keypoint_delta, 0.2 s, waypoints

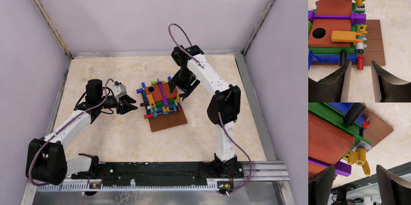R 96 791 494, -1 100 -1, 77 1 -63, 66. L -116 766 428, 94 25 23, 25 -6 -97, 32. Camera 945, -3 87 49, 100 3 0

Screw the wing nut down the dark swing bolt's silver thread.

R499507503487503473520498511 L500500500501499495499500504
